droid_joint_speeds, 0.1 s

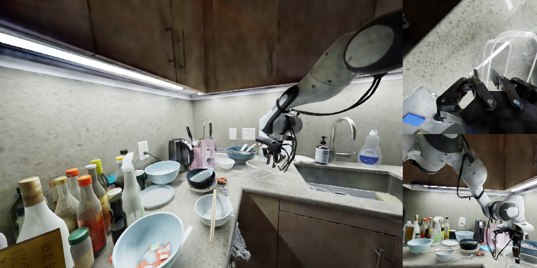R joints -19 34 -15 -99 18 140 58, 602 -374 251, 16 -4 -99, 97 -19 16, 35. Camera 260 403 572, 79 -59 -15, -60 -80 -5

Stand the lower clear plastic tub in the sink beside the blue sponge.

[0.01, 0.03, 0.00, 0.02, -0.02, 0.01, 0.02, 0.59]
